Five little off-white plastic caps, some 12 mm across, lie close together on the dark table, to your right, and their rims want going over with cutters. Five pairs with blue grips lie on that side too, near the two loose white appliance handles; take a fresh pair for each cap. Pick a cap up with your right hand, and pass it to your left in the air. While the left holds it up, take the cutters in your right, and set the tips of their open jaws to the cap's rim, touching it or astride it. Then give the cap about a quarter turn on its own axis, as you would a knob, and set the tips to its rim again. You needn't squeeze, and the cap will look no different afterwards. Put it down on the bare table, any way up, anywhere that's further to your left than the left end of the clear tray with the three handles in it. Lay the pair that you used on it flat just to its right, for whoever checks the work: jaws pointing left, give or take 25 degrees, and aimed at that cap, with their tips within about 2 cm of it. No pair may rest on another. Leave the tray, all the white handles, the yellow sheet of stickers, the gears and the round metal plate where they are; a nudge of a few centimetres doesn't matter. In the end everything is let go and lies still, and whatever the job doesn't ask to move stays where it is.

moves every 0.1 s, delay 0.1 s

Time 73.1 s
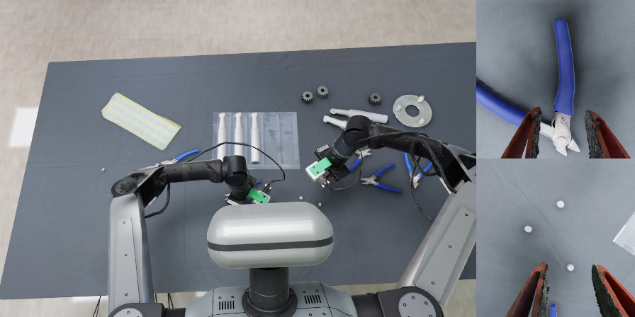C567 R559757348477596486447500585031 L498781337509599495452500412030

L499514500
L500509499
L500504500
hold
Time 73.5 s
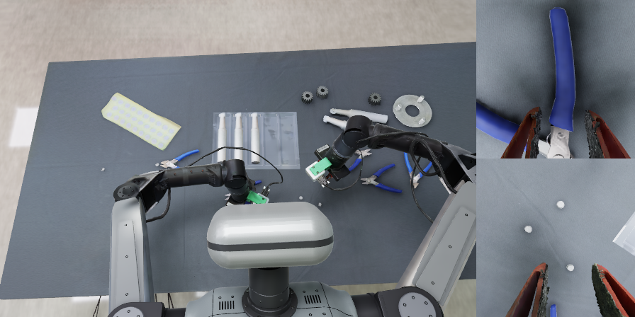C567 R559757348477596486447500585031 L498785337509600496453500411030

hold
hold
L501500501500501500469
L500500500500501500469
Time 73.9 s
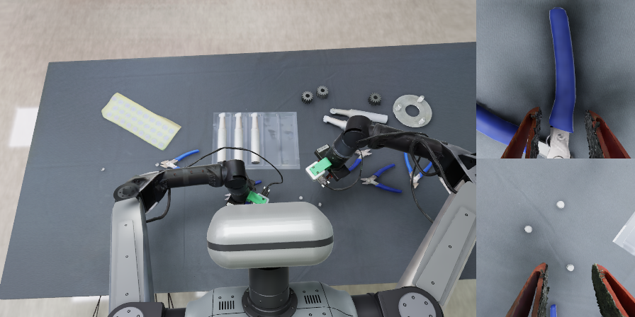C567 R559757348477596486447500585031 L498786337509599496454500411030

L500500500500500500482
L500500500499500500482
L500500500500500500482
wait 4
L493490502
L485480504
L463474513
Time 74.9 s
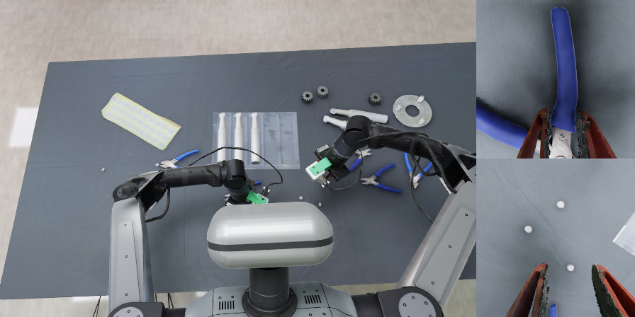C567 R559757348477596486447500585031 L497784336509599495453500412018

L444474521
L432481524
L430485524501499501490
L431489522
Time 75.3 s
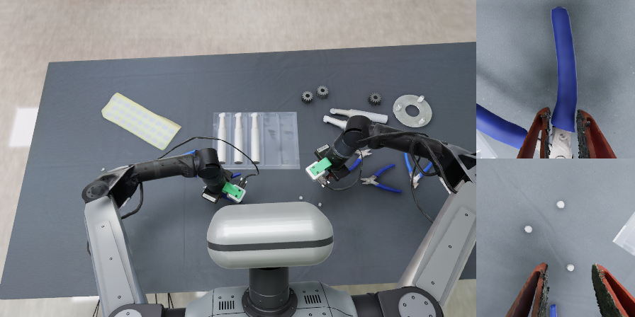C567 R559757348477596486447500585031 L477776342509599495451500413018

L431491522
L431494522
L430495523
L431497522501498500490
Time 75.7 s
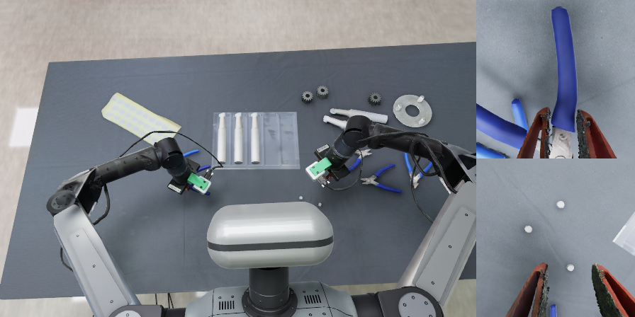C567 R559757348477596486447500585031 L452774349509599495449500414018

L431498522
L431501521
L432502521500498501490
L434505520
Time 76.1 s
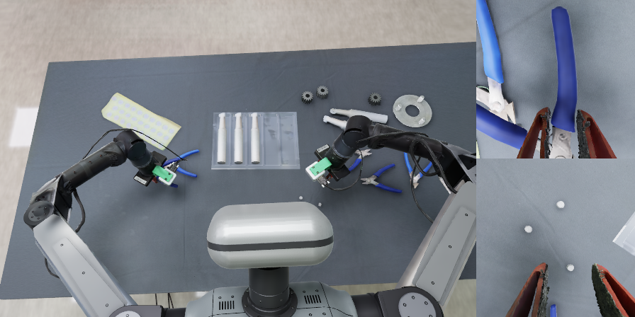C567 R559757348477596486447500585031 L429775355509599495449500414018

L436508521
L448511517
L459514512
L476516507
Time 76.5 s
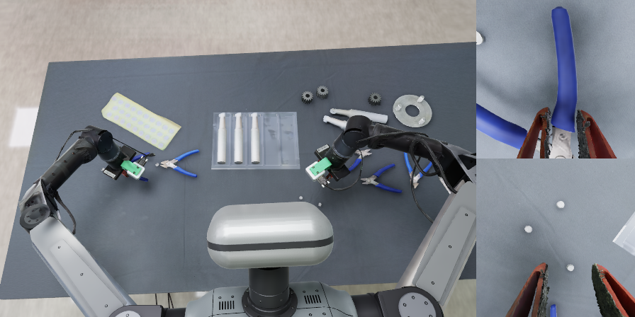C567 R559757348477596486447500585031 L401779362508600495449500414018

L487515506
L497511504
L500507503
L502503502
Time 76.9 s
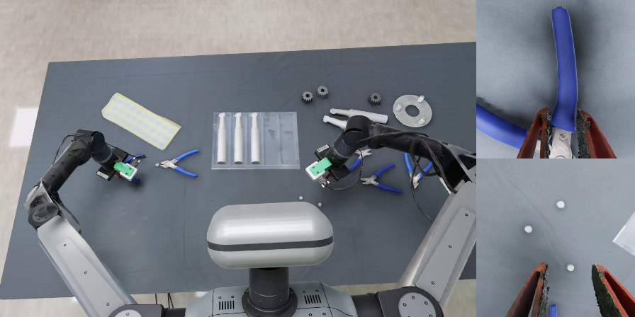C567 R559757348477596486447500585031 L395785363507600495450499413018

L502500502
L502499502
L502499502
L502498502
L501498501
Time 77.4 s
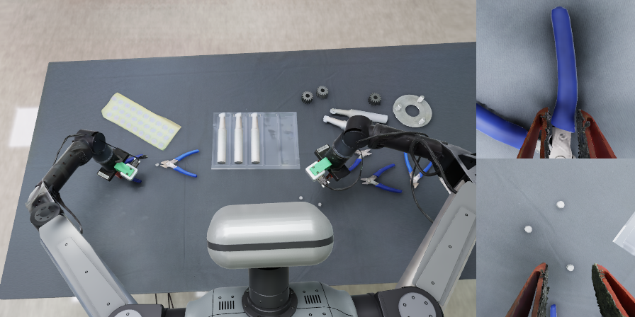C567 R559757348477596486447500585031 L395785363508600495450499413018

L501499501
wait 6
R498501499499507498495 L500500500500501500514
R496502497498513496495 L500500500500501500514
R494504496497523494500 L504487499500500500512
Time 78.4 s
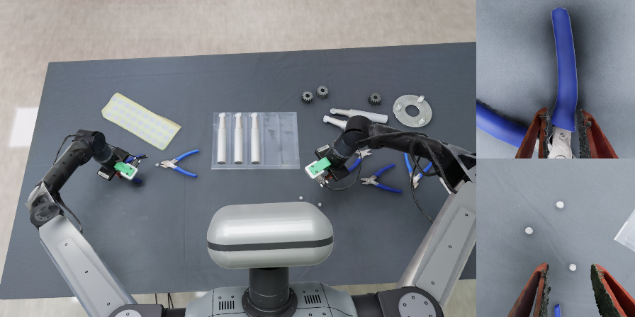C567 R559757348478597487453502588028 L395785363508600495450500413024

R491506495496531493500 L508476497
R490508494496532493500 L523462493500499494500
R490510493496532493500 L534456488500496489500
R490510493496532493500 L544458484499493482500
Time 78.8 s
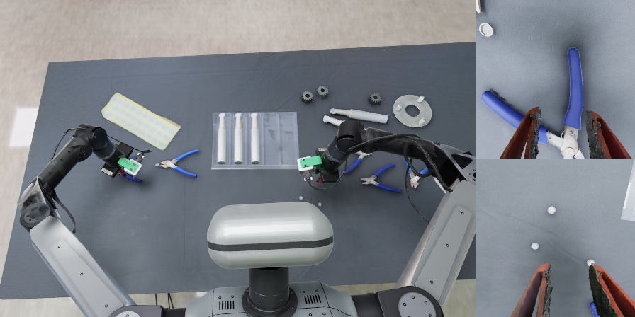C567 R556758347482598490492508599027 L402777363512599496451502413031

R490510493497532493500 L549464482498492478500
R489511493497533494500 L551470482497491475500
R489512493498533494500 L553473481496490473500
R490513493498533494500 L554476481494490472500
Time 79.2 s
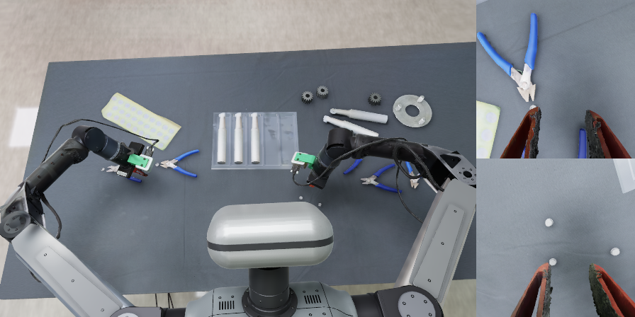C567 R553762345488599494549511586027 L426759357547588498467515407031

R489513492499532495500 L555479479493491471500
R489513492499533495500 L556482478491491470500
R490514492499533495500 L557483478490492468500
R490516493500533495500 L557485478488493466500
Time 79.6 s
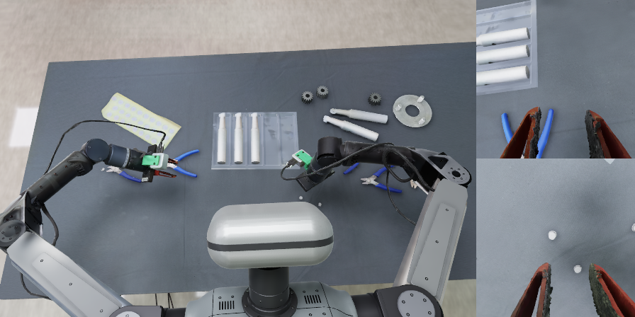C567 R550766343493600497583507556027 L448750352577563500486518403031

R489518492501533496500 L558487477486494464500
R490518492501526497500 L547493481487496469500
R492518493500519498500 L536498484489498475500
R494517495500510499500 L521501490492499483500
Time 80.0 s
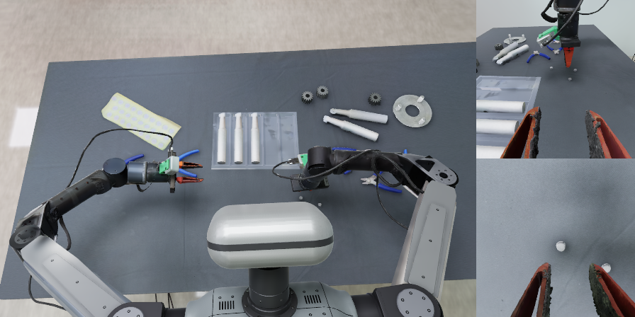C567 R547773341499600501600501509027 L470741346599515503502507400031

R496515497 L511503494494500488500
R499510499 L504503496497501494500
R500505500 L502503497
R500502500 L501502498
